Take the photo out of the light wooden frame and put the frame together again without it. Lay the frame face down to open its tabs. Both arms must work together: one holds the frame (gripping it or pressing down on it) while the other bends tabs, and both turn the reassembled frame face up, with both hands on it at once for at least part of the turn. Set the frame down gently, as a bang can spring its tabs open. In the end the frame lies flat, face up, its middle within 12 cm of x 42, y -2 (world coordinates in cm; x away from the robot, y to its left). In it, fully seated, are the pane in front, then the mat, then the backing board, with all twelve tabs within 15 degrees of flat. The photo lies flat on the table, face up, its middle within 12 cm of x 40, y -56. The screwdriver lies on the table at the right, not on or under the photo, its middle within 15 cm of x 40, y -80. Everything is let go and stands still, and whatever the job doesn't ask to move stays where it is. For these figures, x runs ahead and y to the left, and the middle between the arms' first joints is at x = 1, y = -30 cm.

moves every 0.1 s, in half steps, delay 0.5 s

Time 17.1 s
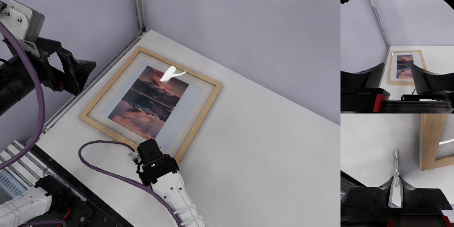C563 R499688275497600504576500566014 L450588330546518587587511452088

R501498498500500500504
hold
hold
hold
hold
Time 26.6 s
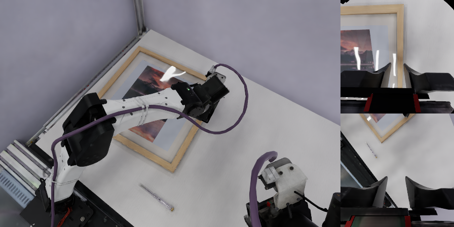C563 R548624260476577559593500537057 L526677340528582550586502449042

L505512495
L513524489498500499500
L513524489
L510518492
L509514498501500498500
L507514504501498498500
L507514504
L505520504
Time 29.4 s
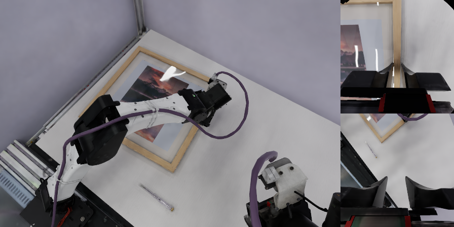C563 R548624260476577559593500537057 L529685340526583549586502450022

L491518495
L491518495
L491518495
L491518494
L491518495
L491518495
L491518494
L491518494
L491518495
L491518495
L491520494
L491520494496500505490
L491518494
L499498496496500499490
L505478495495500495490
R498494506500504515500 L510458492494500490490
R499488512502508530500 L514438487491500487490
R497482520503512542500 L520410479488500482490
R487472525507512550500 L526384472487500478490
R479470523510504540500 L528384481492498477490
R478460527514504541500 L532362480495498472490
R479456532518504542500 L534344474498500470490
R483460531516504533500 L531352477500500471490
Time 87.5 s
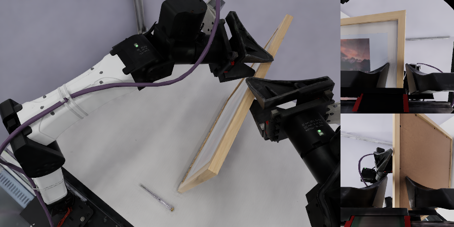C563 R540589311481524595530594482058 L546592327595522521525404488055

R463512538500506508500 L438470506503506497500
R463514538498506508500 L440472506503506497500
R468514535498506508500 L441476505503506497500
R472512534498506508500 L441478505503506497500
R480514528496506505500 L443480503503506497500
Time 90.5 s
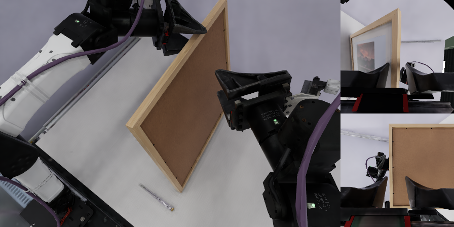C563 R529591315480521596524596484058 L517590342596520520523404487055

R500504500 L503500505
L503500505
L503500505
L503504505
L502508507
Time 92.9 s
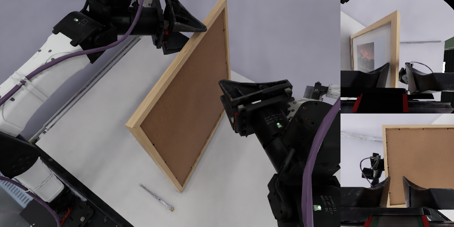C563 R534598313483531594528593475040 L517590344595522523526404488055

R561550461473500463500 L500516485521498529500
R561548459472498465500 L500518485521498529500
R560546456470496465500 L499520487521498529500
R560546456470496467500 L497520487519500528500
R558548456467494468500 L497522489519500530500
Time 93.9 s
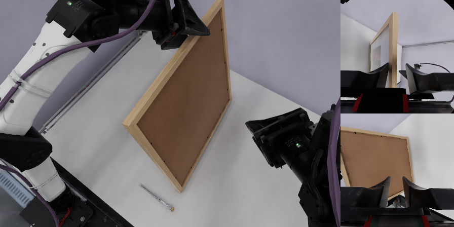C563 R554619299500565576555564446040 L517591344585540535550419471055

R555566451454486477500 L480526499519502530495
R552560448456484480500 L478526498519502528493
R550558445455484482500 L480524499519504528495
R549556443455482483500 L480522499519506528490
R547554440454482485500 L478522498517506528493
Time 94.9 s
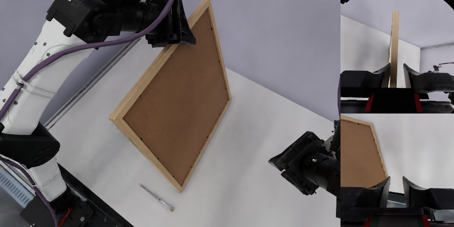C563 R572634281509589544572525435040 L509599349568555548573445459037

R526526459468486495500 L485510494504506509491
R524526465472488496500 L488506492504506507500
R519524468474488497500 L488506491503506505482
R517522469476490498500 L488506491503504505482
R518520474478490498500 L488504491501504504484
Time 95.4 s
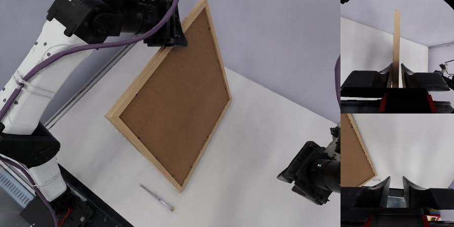C563 R577639274508596528578511439040 L507602350564558551577455455018

R518520474478490498500 L489504489501504504484
R519520474478490498500 L489504489501504504484
R517518476478492498500 L488504491501504504490
R514516479482494499500 L488506491501504504490
R511514484484494498500 L489506489501504504490
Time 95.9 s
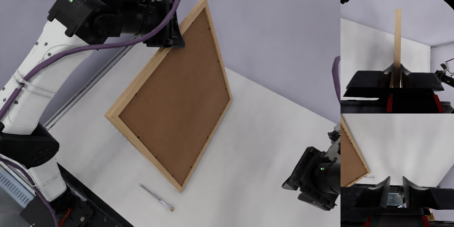C563 R580641270507598519582505442040 L506602351563558551577456454017

R508514486486496498500 L489506489501504504490
R507512489488496499500 L489504489501504504490
R507514489488496499500 L491504489501506504490
R507512489488496499500 L491504487501504504490
R506512491490498499500 L493502488499504504490
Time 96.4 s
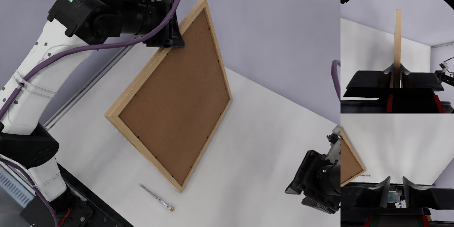C563 R581642268507599515583502444040 L506602351563558551577456454017

R505508495492498500500 L494502486499504504490
R503502497 L495500488
L495500488
L494500490
L494500492
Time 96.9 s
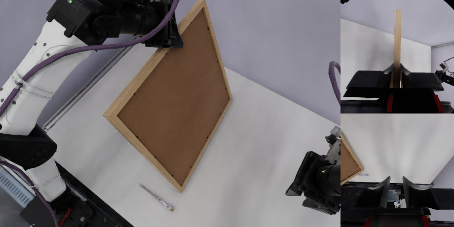C563 R582643267507599511584500446040 L505603351563558552578457454017

L496500493
L497500495
hold
hold
hold
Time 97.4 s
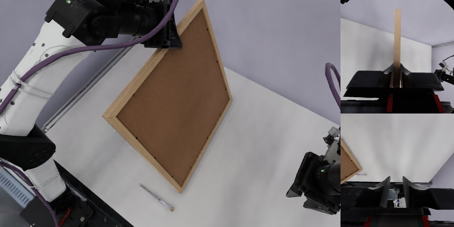C563 R582644266507599508584499446040 L504603350563559551578458454017

hold
L490504506499502496490
L480510513496502493490
L467518522493502488490
L460524533492500483490
L458528540492500477490
L460530541492500475490
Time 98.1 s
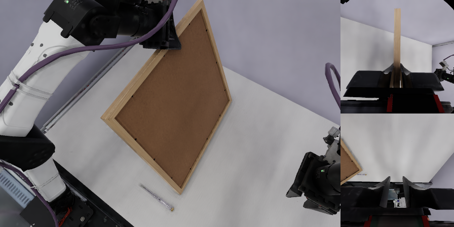C563 R582644266507599508584499446040 L503603350563559550577457453017

L470532535493500473490
L481532530493500473490
L502536515491500471490
L519538507491500471490
L539544494490500468490
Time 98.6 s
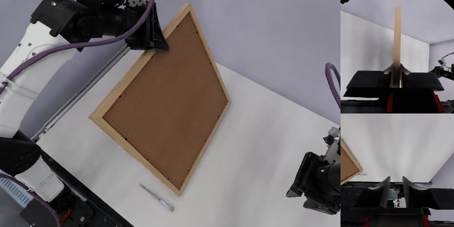C563 R582644266507599508584499446040 L493609353568558545573447457017

L549546488488500468490
L556546486488498468490
L561542481489498466490
L568538479491498466490
L568534479491498464490
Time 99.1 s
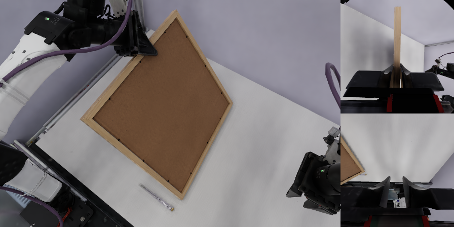C563 R582644266507599508584499446040 L489617354574553541567437461018

L567528481493496465490
L567528481493496465490
L565526483493494465490
L562526484493494465490
L561528490494494463490
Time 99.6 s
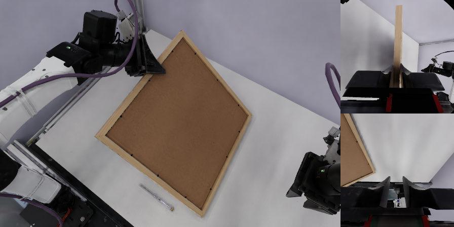C563 R582644266507599508584499446040 L496631347580548535559426468018

L559532495492494462490
L558538499492494462490
L556542499492494462490
L550544499490494460490
L544544500488494459490
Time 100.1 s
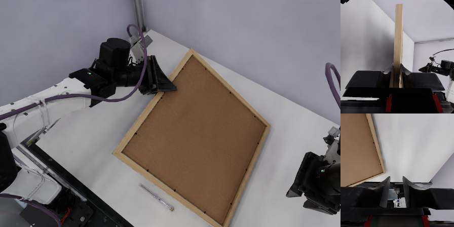C563 R582644266507599508584499446040 L505643340586541531549417474018

L536544504488494459490
L530536504490494462490
L524520502491494466490
L520510503492494469490
L516502502493494471490
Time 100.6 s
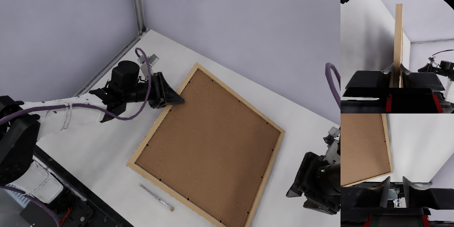C563 R582644266507599508584499446040 L511657338590532529538410481019

L516502502493496471490
L514498502495496474490
L512492503495496474490
L510488503496496476490
L508488502496494476490
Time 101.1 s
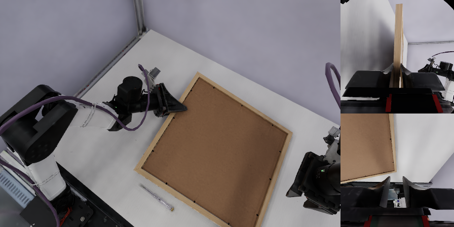C563 R582644266507599509584499446040 L513666338592526528531406486019

L508488502496494476490
L505490504496494476490
L505484504496496478490
L505478504497496481490
L505474504497496481490
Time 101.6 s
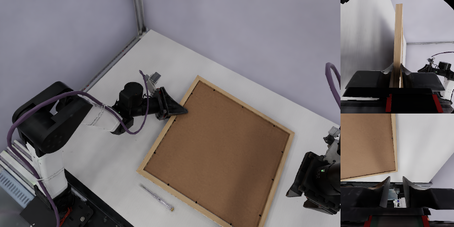C563 R582644266507599509584499446040 L514670337593522528526404488018

L505474504499496481490
L503474503499496481490
L503472503499496481490
L503472503498496483490
L505468505500496484490
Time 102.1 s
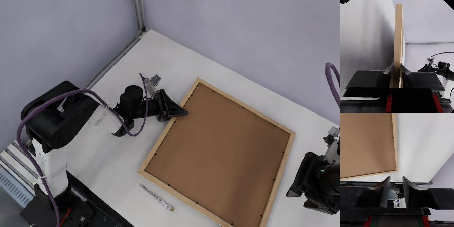C563 R582644266507599509584499446040 L514672337594521528524404489018

L504468507502496486490
L504472507503496488490
L504476509505496491490
L502482507506496493490
L502488507505496495490
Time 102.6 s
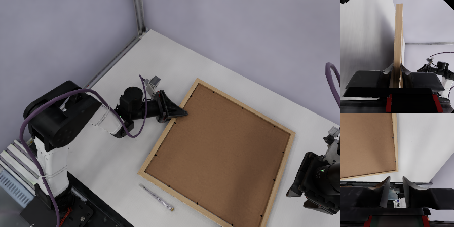C563 R582644266507599509584499446040 L514672337594518527521403491018

L502488507505496497490
L502486507505496497490
L502486507505498497490
L500488506
L500488506
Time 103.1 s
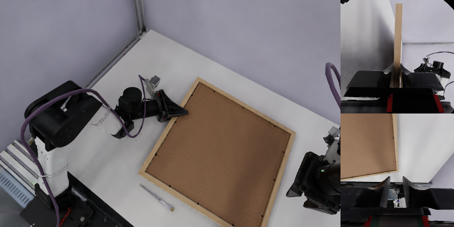C563 R582644267507599509584499446040 L514670337595515528518402492017

L500488506
L501488504
L501490504
L501490502
L501490502
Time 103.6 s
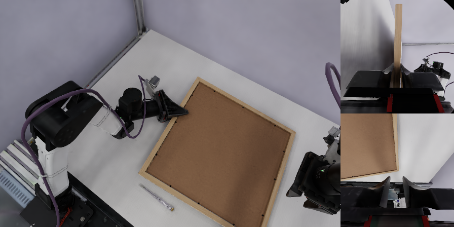C563 R582644267507599509584499446040 L515670337595515529518402492017

L501490502
L501490502
L500490500504494499520
L498490499504486499520
L498490499505488505538
L498496493505496512521
L499500489507502521528
L499514489509506529515
L501532490509508536510
L503544490508510538500
L500556492508512538500
L499562489508512538500
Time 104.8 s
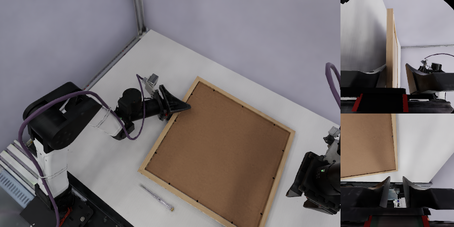C563 R582644267507599509584499446040 L515665338593512534517402488065

L495564488508514538500
L495564488509512536500
L495562488508514533500
L493562488504512530500
L493558488503512528500
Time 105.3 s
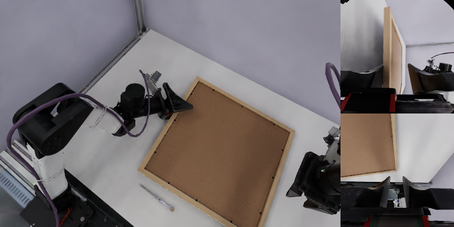C563 R582644267507599509584499446040 L516669339592522533529406483070

L491558489503510528500
L486554490501508525500
L481552493499506525500
L477548494498506522500
L474544497499506520500
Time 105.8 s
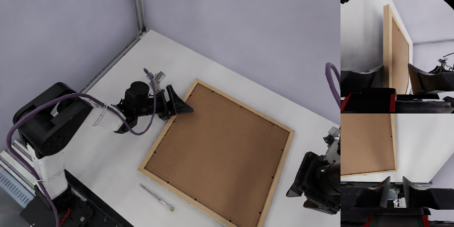C563 R582644267507599509584499446040 L515673339590531531538411476070

L472538496497508518500
L468534502497506518500
L464532503496506515500
L465528501496508514500
L467524499495508511500
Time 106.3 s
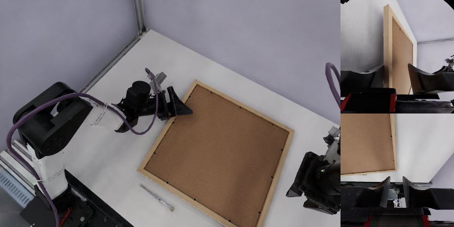C563 R582644267507599509584499446040 L514676339588535531544414473070

L468520497495510511500
L467518493495510511500
L469514492495512511500
L472512488495512511500
L473510486496512515500
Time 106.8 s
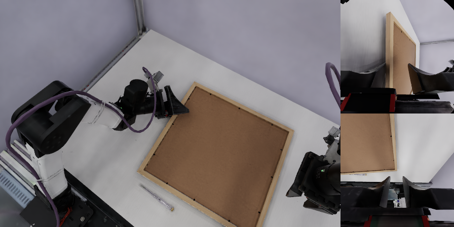C563 R582644267507599509584499446040 L510678342587538533547416473070

L468518481494512521500
L470532475489510524500
L472542472485510523500
L475554470482510522500
L475562468480508521500
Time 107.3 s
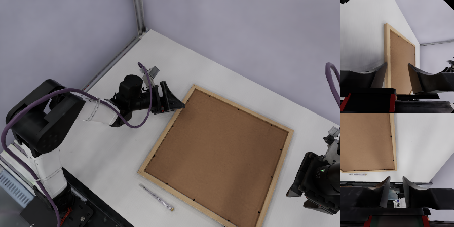C563 R582644267507599509584499446040 L508674346587535535546416469070

L475560468480508519500
L475558470480508519500
L477556471481508518500
L481552472481506516500
L486544475482504514500
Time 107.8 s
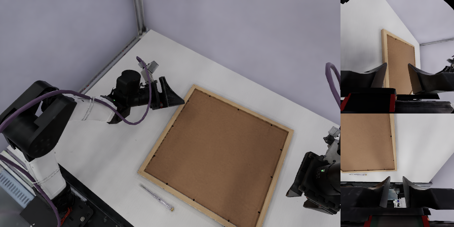C563 R582644267507599509584499446040 L507671347587535536547419466070

L489538478485502510500
L490532483487500509500
L495522488490500506500
L496518491493500504500
L498512493
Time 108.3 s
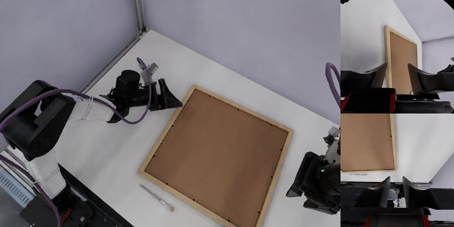C563 R582644267507599509584499446040 L505674345586540532549420466070

L499508496
L501506498
L501506498
L501506498
L501506498
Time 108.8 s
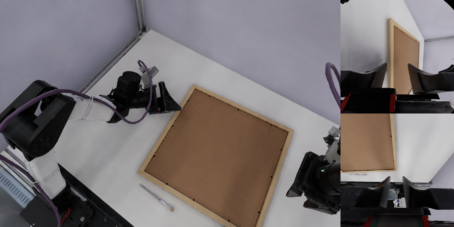C563 R582644267507599509584499446040 L504677344585544529552420470070

hold
hold
hold
hold
hold
hold
